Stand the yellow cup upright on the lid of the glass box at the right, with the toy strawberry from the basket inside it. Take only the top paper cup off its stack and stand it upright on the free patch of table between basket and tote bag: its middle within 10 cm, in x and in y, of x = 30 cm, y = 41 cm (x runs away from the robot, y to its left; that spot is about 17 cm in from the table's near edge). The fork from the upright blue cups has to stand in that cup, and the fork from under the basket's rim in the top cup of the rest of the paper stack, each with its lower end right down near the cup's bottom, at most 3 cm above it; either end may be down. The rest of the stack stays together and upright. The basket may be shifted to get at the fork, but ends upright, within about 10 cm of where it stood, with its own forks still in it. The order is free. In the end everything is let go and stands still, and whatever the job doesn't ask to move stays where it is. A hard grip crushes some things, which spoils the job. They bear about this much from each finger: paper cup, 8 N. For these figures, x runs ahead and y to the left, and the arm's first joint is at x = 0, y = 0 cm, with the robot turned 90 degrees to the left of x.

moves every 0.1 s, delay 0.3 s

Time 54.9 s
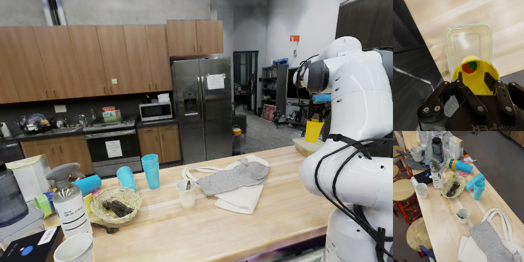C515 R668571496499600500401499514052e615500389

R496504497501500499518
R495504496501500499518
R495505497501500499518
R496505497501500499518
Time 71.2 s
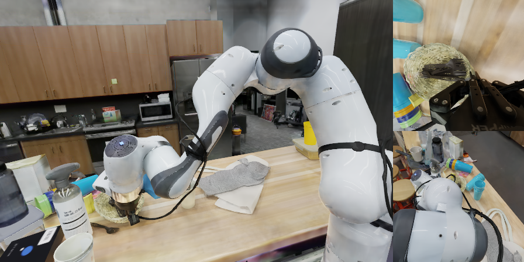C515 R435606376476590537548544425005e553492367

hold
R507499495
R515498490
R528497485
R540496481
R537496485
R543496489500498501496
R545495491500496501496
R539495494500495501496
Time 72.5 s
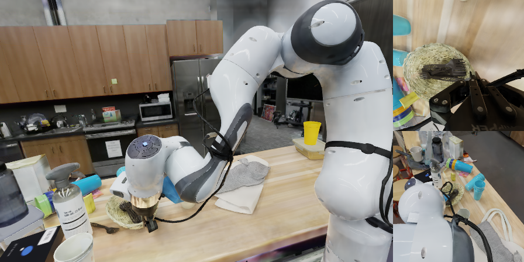C515 R453606367476590535550543425005e565483353

R532497501503493500496
R526497501503494501496
R521498503503494501496
R516497502502495501496
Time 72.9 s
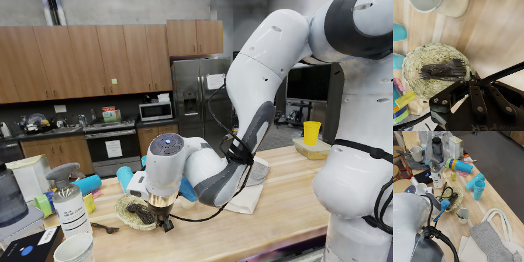C515 R462606366474591533553542427005e571479342

R511497501501495501496
R508497500501495501496
R507497499501495501496
R507498499501494501496
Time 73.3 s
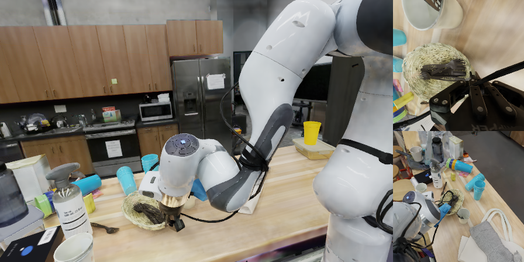C515 R469606367474590534555543429005e575478332

R506498498500494501496
R504498498500495501496
R501498498500496501496
R499498498501496501496
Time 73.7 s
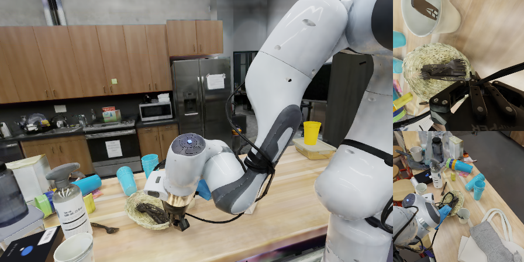C515 R472606367473590534556543430005e577478329

R497498499500496501496
R497498499500496501496
R496498499500496501496
R497498499500497501496
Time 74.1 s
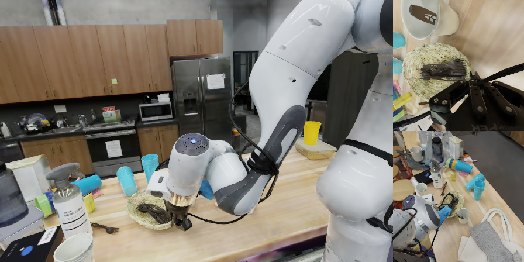C515 R474606367473590534557544430005e578478328

R498498500
R499498501
hold
hold
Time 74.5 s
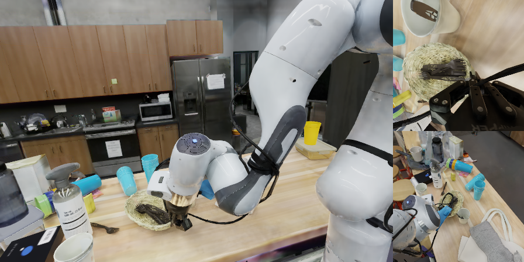C515 R473606366471590533558544432005e578478328

hold
hold
R500500500500500500524
R500500500500500500524
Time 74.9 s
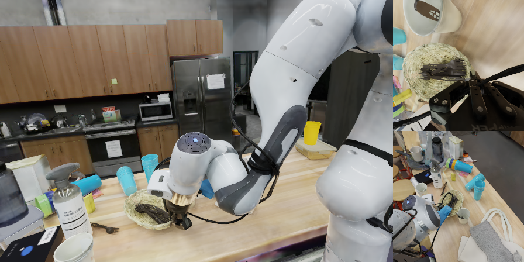C515 R473606366471590533559544432005e578478327

R500501500500500500522
R500501500500500500513
hold
hold
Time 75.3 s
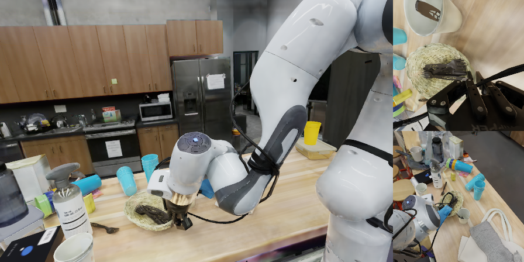C515 R473605367471590533559544432020e578478327

hold
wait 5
R502491496
R504481494
R494469494496505500500
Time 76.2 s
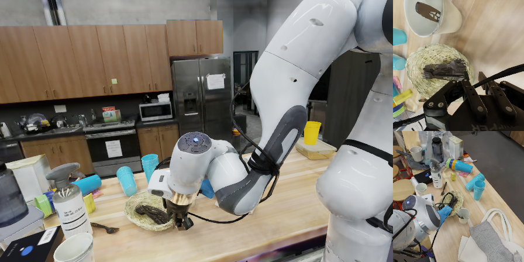C515 R473606367471590533558544432029e578478327

R485459496492510500500
R461466505485518500500
R439478512478524500500
R423493517472529499500
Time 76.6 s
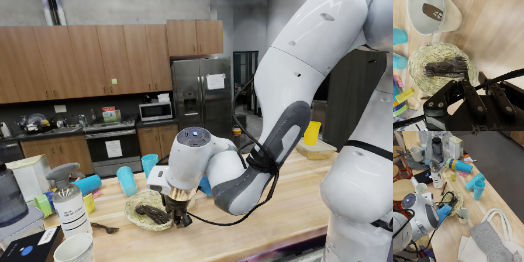C515 R472601366471590531556543429029e580478327

R413507520466532499500
R407515522463533499500
R404518522462533499500
R406523518466530499500
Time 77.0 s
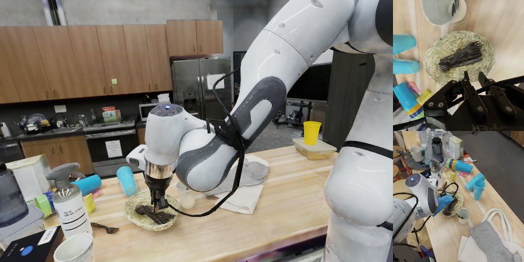C515 R458591369474593524536533413029e576478334

R408526512470526498500
R419531503478517497500
R429534497486510496500
R447531494491505496500
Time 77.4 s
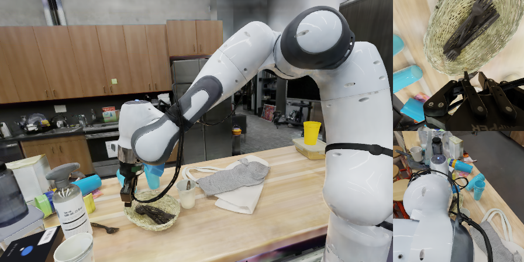C515 R433592377474597502506503400029e558487358

R461526494496503496500
R476519497498501495500
R487513499500501495500
R494509500500501495500
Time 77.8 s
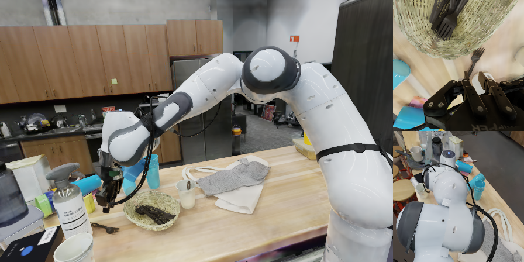C515 R414599378473596490495488401029e544500370

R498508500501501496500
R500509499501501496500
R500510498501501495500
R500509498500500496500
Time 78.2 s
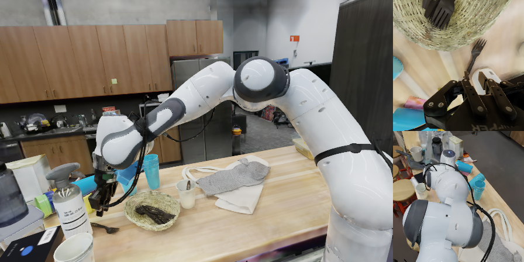C515 R410601378473596489495487401029e540505371

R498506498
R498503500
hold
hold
